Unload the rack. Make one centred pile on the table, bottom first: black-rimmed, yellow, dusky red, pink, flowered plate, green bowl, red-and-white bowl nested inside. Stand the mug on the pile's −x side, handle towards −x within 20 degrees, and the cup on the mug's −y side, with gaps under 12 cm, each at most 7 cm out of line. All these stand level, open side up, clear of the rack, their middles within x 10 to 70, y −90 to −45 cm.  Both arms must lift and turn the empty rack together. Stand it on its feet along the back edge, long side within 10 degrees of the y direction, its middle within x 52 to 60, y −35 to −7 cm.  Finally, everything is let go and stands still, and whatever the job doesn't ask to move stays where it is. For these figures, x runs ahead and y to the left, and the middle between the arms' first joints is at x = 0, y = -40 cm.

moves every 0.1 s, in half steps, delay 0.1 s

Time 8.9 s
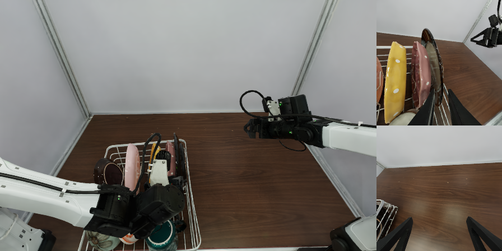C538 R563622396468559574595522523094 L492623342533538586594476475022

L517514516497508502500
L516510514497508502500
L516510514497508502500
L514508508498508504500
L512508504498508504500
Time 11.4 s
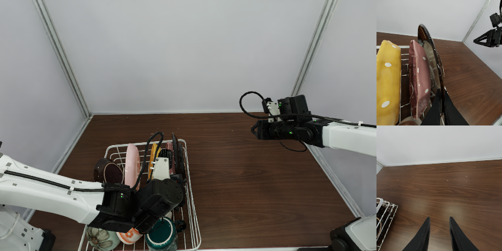C538 R563622395469561572595522522033 L492625345536538585592473473003

R468442498497498511500 L473464467504512472497
R465438493496498512500 L477464458504518476497
R463438490494500513500 L481468450505522478497
R461436486492500514500 L488464442506522480497
R461436482491502515500 L492462437507522481497
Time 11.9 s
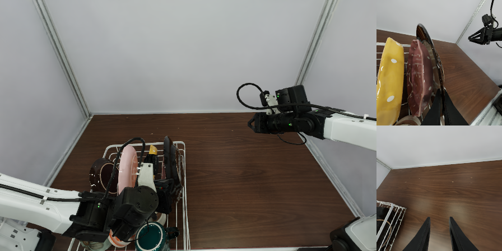C538 R557613393464562570593528523032 L486624339548533582586465464003

R462434481491502515500 L494458433506518482497
R463438478491504515500 L495452438506514482497
R462440476489504513500 L500438442504512484497
R500500500500500500500 L500500500500500500497
R500500500500500500500 L500500500
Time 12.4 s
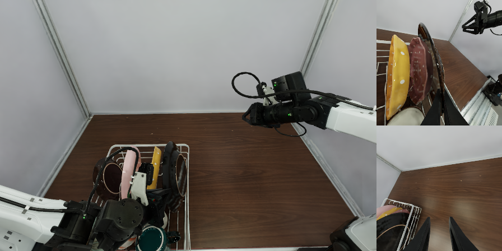C538 R549604389458562567590536523032 L486624332555532577583464457003

R508510505 L501506506
R500492504 L502506503
R499488505 L502504503
R499488505 L503504501
R499488505 L503504501
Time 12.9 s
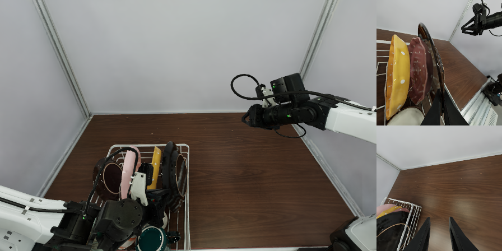C538 R550607389460563566591536521032 L486624332555532577582464456003

R499488505 L503504501
R499488505 L503502501
R499488505 L505498501
R499488505 L505494501
R499488505 L505488501
R500488504 L505482501
R500490504 L505478501
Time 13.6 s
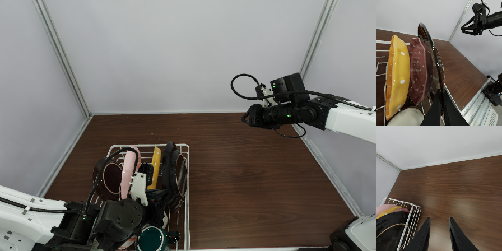C538 R550606389459563567591536522032 L486624332555531577582464456003

R501494502 L505474501498502501497
L504472502
L504472502
L503472501
L503474501
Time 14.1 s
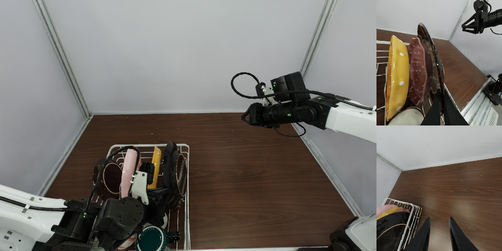C538 R550605390459562567591536522032 L486624333555533577583465456003

L502474499
L502474499
L502474499
L502474499
L502476499
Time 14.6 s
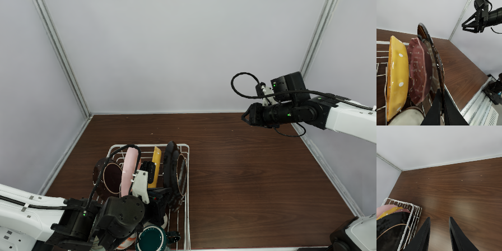C538 R550605390459562567591536522032 L487624333555534576583466456003

L498478501504498495497
L498478501503498493497
L498480501503498493497
L499482503506496494497
L501482506506494494497
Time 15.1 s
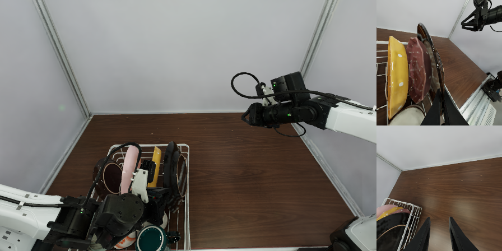C538 R550605390459562567591536522032 L486623332556536575582466455003

L501484506506494494497
L501484506505494492497
L501484506505494492497
L501484506505494492497
L501484506505494492497
L501484506503494493497
L501486506503494493497
L501488506501496495497
L503492505
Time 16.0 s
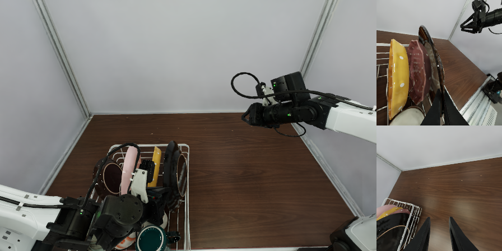C538 R550605390459562567591536522032 L486622333555533577583466455003

L502498503
L503504501
L502508499
L502508499
L503510498
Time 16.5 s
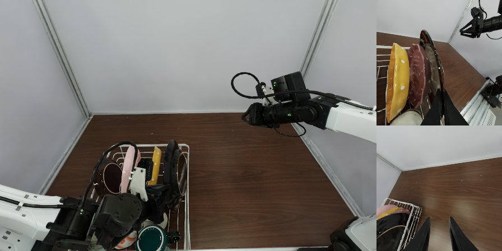C538 R550605390459562567591536522032 L486620333555531578582464456003

L502510496
L502510496
L502510496
L502510496
L500508496498504501497
L500506496
L496498493498506497497
L492492491499508494497
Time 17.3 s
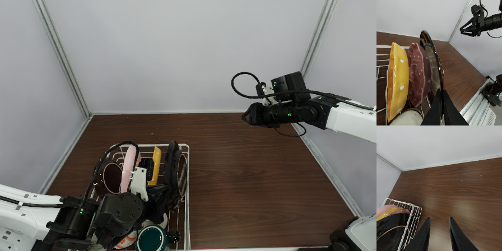C538 R550605390459562567591536522032 L487621333555532577582465455003

L487486482499510491497
L482482474501514490497
L479484466504514491497
L479490459505516492497
L480498456505514497497
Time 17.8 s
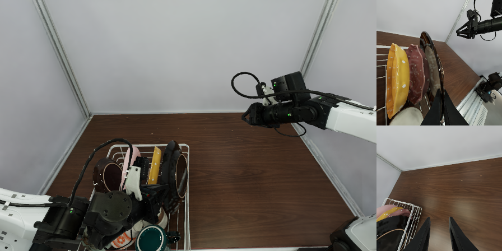C538 R550605390459562567591536522032 L484617330560530574579461452003

L483496452504516495497
L483488449502514492497
L482480448500514488497
L483466449499512487497
L485454453498510485497
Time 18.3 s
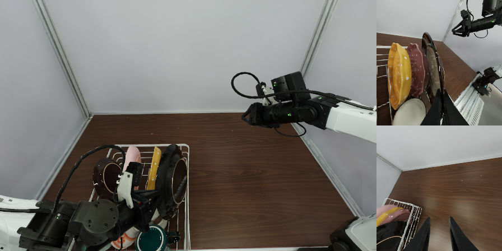C538 R550605390459562567591536522032 L482615323566528570574461446003

L486450473498504489497
L490442483499500491497
L493442493500496493497
L493448500502494492497
L492466502501494495497
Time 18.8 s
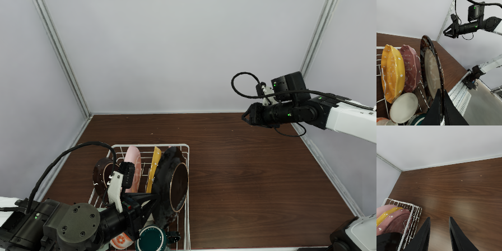C538 R550605390459562567591536522032 L482608319570527566570457443003

L489480505502494496497
L490484503502494496497
L490482503501494495497
L492478502502494492497
L493478504502494492497
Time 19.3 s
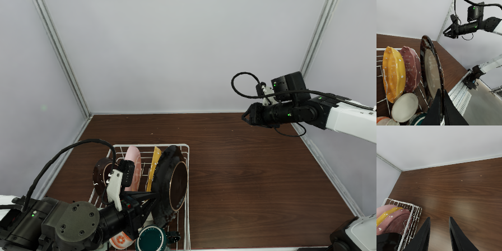C538 R550605390459562567591536522032 L482608319569528567571459443003

L493480504502494492497
L495482503500496493497
L498488501500496493497
L502492499
hold
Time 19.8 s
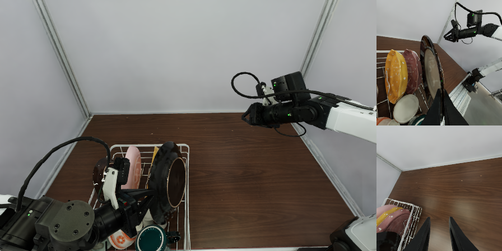C538 R550605390459562567591536522032 L480605319568525569572458445003

L504500500
L504500500
L504502500
L502504499
L502506499
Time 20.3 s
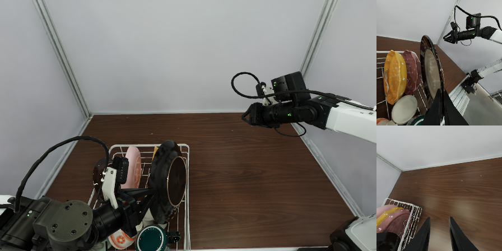C538 R550605390459562567591536522032 L481604319568524569571456445003

L502508499
L502508499
L502508499
L503496501500500504497
L503486501501500506497
L512462504506498510497
L520438509512496512497
L531426516522494517497
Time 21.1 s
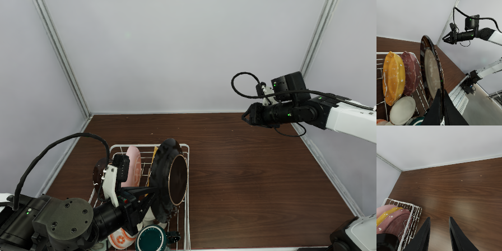C538 R550605390459562567591536522032 L483599319568523569571456445003

L536426525532494522497
L523450526532492525497
L524454535541490529497
L527448537547490530497
L528440542552490532497
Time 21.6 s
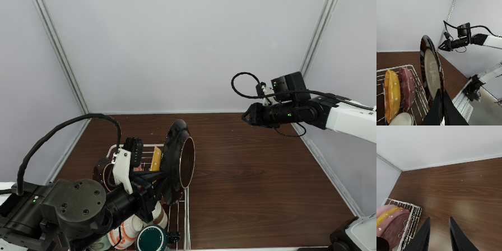C538 R550605390459562567591536522032 L490589323564518575576473441003

L523430545555488532497
L504434545553488533497
L491438543551488537497
R490494495498500501500 L476452541549488543497
R481486488498502504500 L467462539547488546497
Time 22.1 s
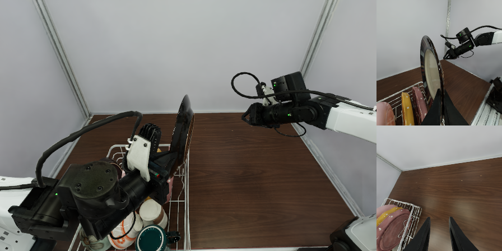C538 R550605390459562567591536522032 L492581331555506583583505445003

R459470476495504508500 L460478534542492549497
R441452465493506511500 L450492530538494552497
R445446471496506512500 L456502520529498543497
R445436475495510515500 L461514517526498543497
R449444475491514512500 L471522518523500542497
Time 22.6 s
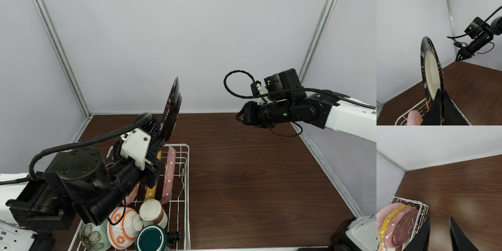C538 R542599384457561566589540521032 L484576337547500588584532456003

R439442469488514512500 L474532518522504548497
R447456474492510510500 L481532514517506539497
R449462475491512508500 L485528514517508539497
R452466475491516508500 L489530513518508541497
R438452472492516510500 L493538519518508545497
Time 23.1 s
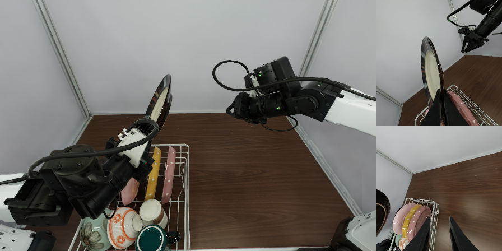C538 R532590379457561567587546514032 L478579342541500591579549464003

R448460476494512509500 L497534514514510538497
R449462475494514509500 L503532517516512537497
R451464474494518509500 L509526518516514537497
R439456469494518509500 L511530526518512541497
R447464471495514508500 L511526519515512536497
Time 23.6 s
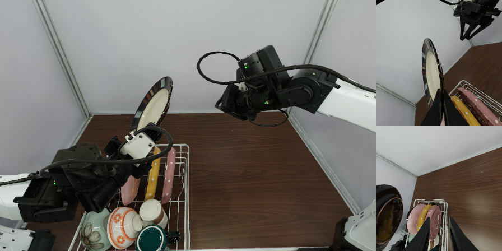C538 R520581373456559568584553510032 L475582348537500593570565472003

R452468471495514508500 L519526524516512537497
R455472472496516509500 L528530530517512539497
R445468468499516510500 L535534537517512543497
R448474468498512508500 L532532530514514538497
R458482474500512507500 L532526525514514534497
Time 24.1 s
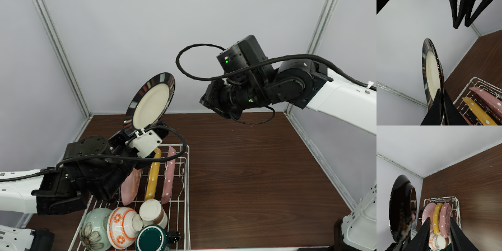C538 R509574366454556569581559506032 L475585356532500595559578480003

R468486482500512507500 L530518519513516529497
R472486484500512507500 L530516519513516525497
R472486484501510506500 L528514518512514523497
R475488485500508504500 L527510514510514520497
R478492487501506502500 L527508509509516515497
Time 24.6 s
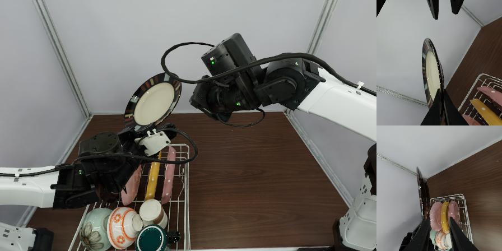C538 R504571363455554571578563502032 L476587361531499595550585485003

R480492491502506503500 L526504508508516514497
R480494491502504503500 L526502508510516513497
R479494489 L524500509510514513497
R476494491502504503500 L526500508509514511497
R480494494 L524498504508516509497
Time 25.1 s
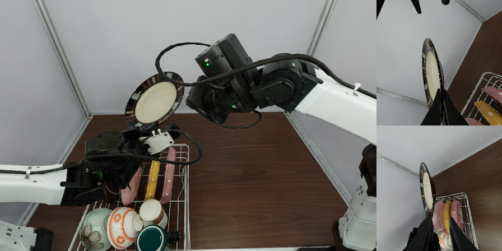C538 R501570361454552572576564502032 L477588364530498595545589487003

R485498495 L522496498506516506497
R489496497 L523492495505518504497
R492496498 L522492494505516504497
R491496496 L522492494505516504497
R491496496 L522492494505516504497
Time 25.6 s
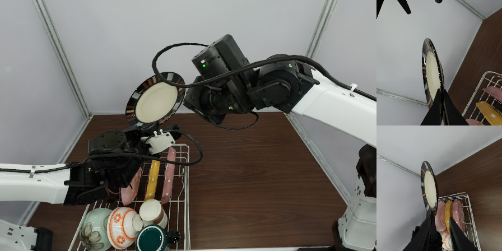C538 R500570361455552572576565501032 L477589365531498595543590488003

R492498498 L521492492504516502497
R495500499 L517494494503514501497
L513496494502510499497
L507496496502506499497
L501496497
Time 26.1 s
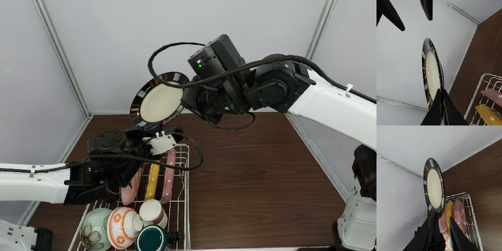C538 R499570361455551573576565501032 L480588364538498593540590486003

L497496499
L496498500
L496498500
L496500500
L496500500
L496500500
L496500500
L496500500
hold
R496508505499500505500
R493514511498502508500
R486528523496502512500
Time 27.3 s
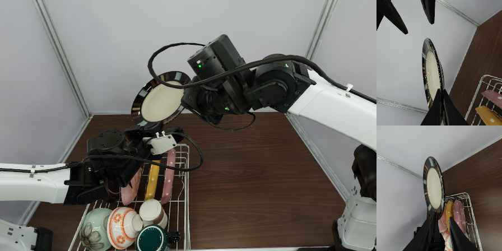C538 R499571361455552573576565501032 L481588364538497592541590486003

R480534529495504515500
R479528531496502516500
R482518532498502515500
R483514529498500515500
R484514524498500513500
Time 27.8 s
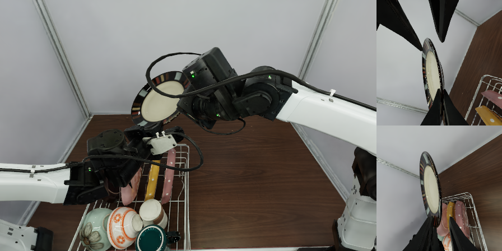C538 R496576365455551573573568498032 L481588364538497592541590486003

R486518523496500509500
R485520521497500507500
R486522520497498507500
R485526521
R485528521
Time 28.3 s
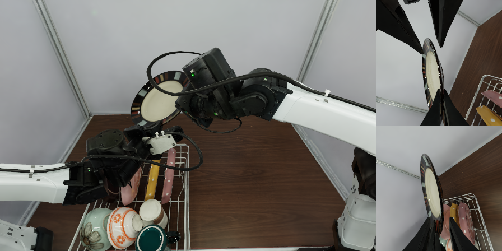C538 R495576367453549574570571497032 L480588364538497593541590486003

R487524517
R488522514
R490522511
R492520510
R494520509
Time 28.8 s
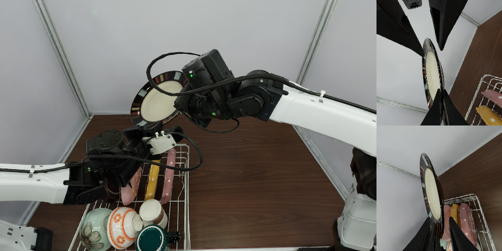C538 R494577368453549573570572497032 L480588364538497593541590486003

R494520509
R494518509
R497512507
R497504502
hold
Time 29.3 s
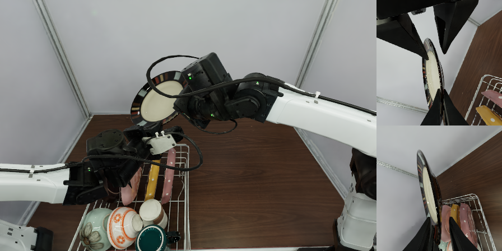C538 R493579370452550573569572497032 L480588364538497593541590486003

hold
hold
hold
R502500499501500497468
R502500499501500497468
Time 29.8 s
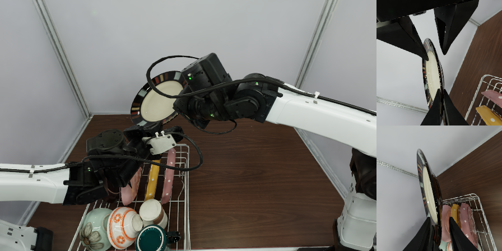C538 R493579370452549572569572497018 L480588364538497593541590486003

R502500499501500497482
hold
L502502499500500500526
L502502499500500500526
L502502499500500500521
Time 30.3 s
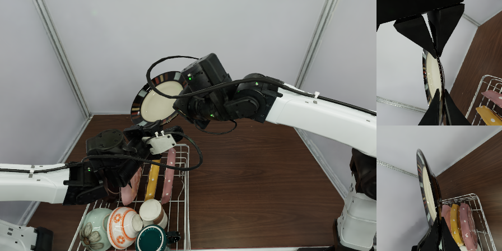C538 R494581369453551572571570496004 L480587364537496593542590487028

R498486501 L503508501
R498486501 L503508501
R498486501 L503508501
R498486501 L501508495
R498486501 L498508489
R500492504502504503497 L494510478497500502500
R503500510504508502497 L488512465
R511516522504514502497 L489518455489500497494
R519530535505522504497 L491524454481498493494
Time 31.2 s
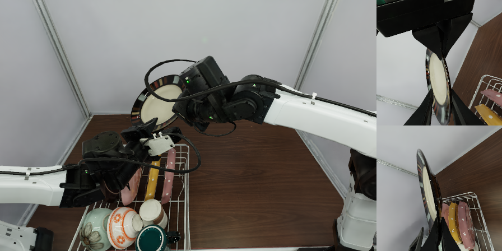C538 R492582368452552571571570496004 L479587360539496592543589486027

R533552555505532504497 L492536467469496488495
R548566567505540501497 L495544477464494482500
R555550567505540501497 L494532487468494482500
R554520573511542514497 L498550497463496490500
R545488573516542530497 L501576502458498500500
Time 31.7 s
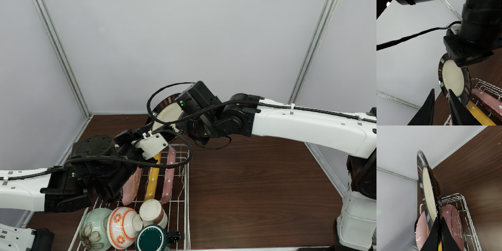C538 R499603374468562572579559485004 L478584356538500593559577476023

R536468567520540537497 L502584503456500505500
R542472568520538537497 L500584507455500504500
R548474571519540540497 L495584510453502503500
R546470568521538539497 L492584510454502505500
R558474568519538535497 L489584509451504504500
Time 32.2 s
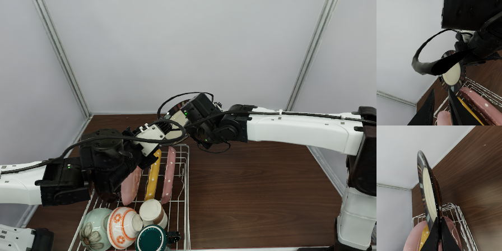C538 R505612383475559576572564474004 L477589358538513592567564463023

R567478567520538532497 L487586506450504502500
R555464563522534536497 L486584504451504504500
R557454566525534541497 L484584500450504502500
R562458563524534539497 L483584499447504502500
R558456556523532538497 L482580497450504502500
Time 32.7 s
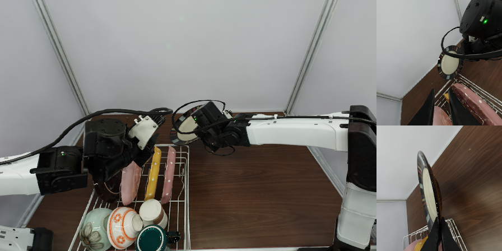C538 R515624392484560578566566463004 L475594361542527587573547450023

R566458554522532536497 L478580495447504502500
R567458553523530538497 L478582490446504500500
R560452548524528539497 L478578487449504501500
R560444552526528543497 L478578483446504500500
R557432554529528548497 L476576480445504498500
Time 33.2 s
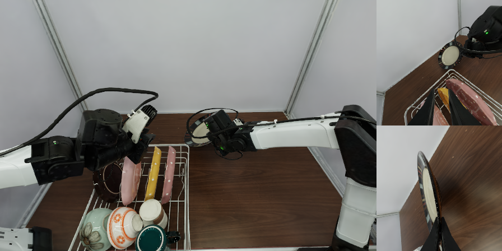C538 R530636397494563577561564453004 L472598363546539580576528442023

R546424552533526550497 L478572479448502499500
R552426550533526550497 L475572475445502498500
R556428550533526550497 L478572471444502497500
R550426547534524547497 L478570471445502498500
R556428546534524547497 L479568469444500497500
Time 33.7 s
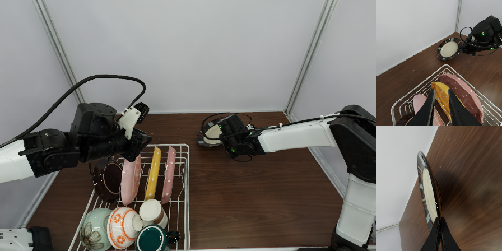C538 R543643402498563578549568446004 L469602363551549571579507439023

R558430545536524548497 L480566463443502495500
R551426541536522548497 L482564462446502496500
R556426541538524547497 L479564459443500495500
R558426542538524547497 L482562455442500493500
R550422540540522546497 L485562456443500495500
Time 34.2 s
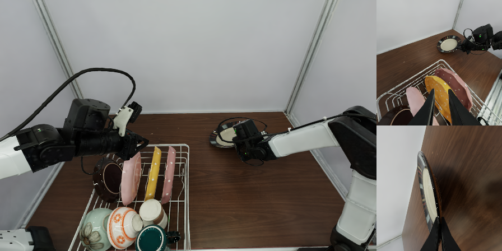C538 R557650403501562578537572442004 L467604361557556561579486440023

R559428535539522544497 L485560453442500493500
R565434530539522542497 L488558449439500493500
R558436526537520538497 L489558451443502495500
R560440522536520536497 L493558446440500494500
R555442518535518535497 L496558444441500496500
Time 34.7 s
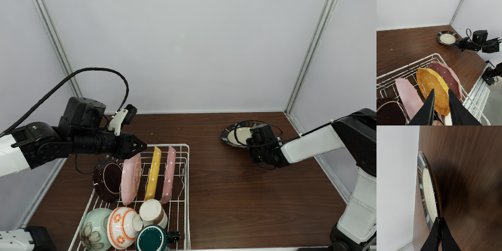C538 R570653404504559581522579442004 L466607358563559550576465445023

R552444515534516533497 L495558442442500498500
R538440517532514530497 L492556449449500501500
R531440516530514526497 L491556451453500503500
R524440513529512524497 L490558452454500505500
R523442512530510522497 L490560452455500506500
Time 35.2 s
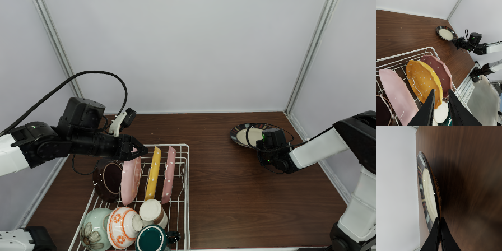C538 R578655403505556583512582444004 L468607354568560541572451452023

R523442512530510522497 L489562455456500508500
R523442512529510520497 L487564456457500510500
R517440513528508518497 L487564459461500512500
R516440514526508519497 L486566457462502514500
R517442513526508519497 L486568457462502514500
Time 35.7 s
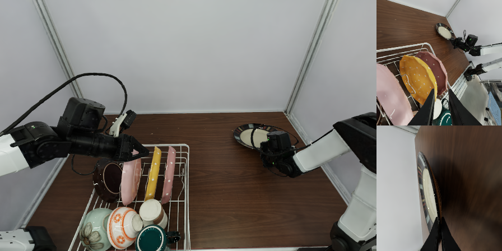C538 R581656402505554584508583445004 L469607352571560537570444456023

R519442512526510519497 L487570456460502515500
R514442512527508517497 L486570457463502516500
R510442513525508515497 L483570461464502517500
R507440515525506515497 L483570464467502518500
R505440516525506515497 L481570465468502520500
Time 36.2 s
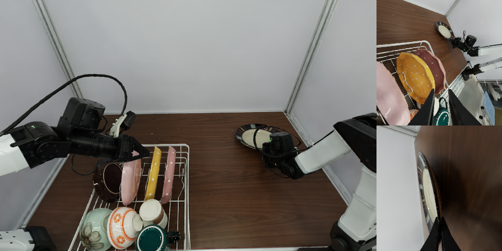C538 R583656402505554584506584446004 L469607351572560535569441458023

R505440516525506515497 L481570465469502519500
R505440516525506515497 L482570467469502519500
R503440517524506513497 L481566469472502519500
R497440523524504513497 L483558473475500517500
R492442526523502512497 L486542481481500514500
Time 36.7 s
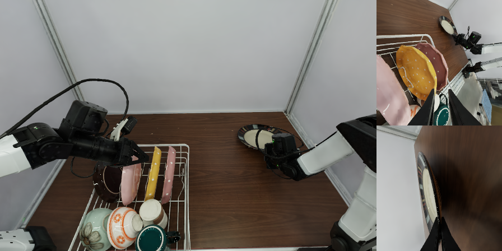C538 R585655401506553585503585447004 L468613348570566529571441463023

R491452524521502508497 L488528484487500510500
R491464520518500506497 L494514490494500506500
R493474516511500503497 L497504495
R495482510507500500497
R497490507
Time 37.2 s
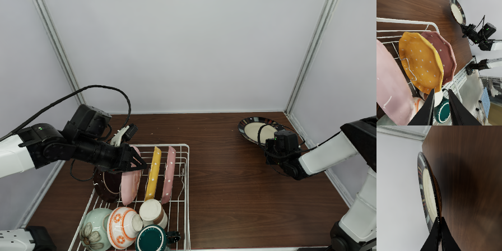C538 R584650403505546589499589454004 L467616346566570525574442467023

R497494507 L501496502
R497494507 L501496502
R497494507 L501496502
R499494505 L501496502
R499494505 L501496502
R500494504 L499496503
R499496503 L500496504
L500498504
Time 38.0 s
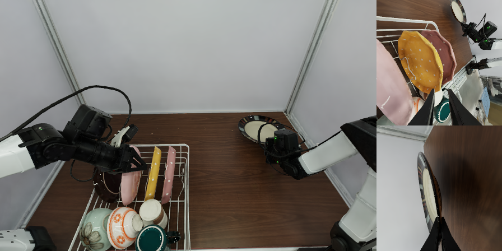C538 R584649404505545589499589455004 L467616346566570525574442466023

L500496504
L499496503
L499496503
L501496502
L501496502
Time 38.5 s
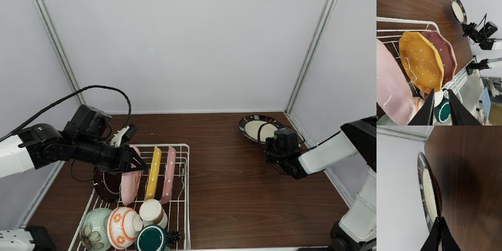C538 R584649404505545589499589455004 L467616346566570526574442466023

hold
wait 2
R501508502 L504504502
R500512504499502498497 L509508504
R500528507 L519518507500502500500
R499542510500504496497 L528526511
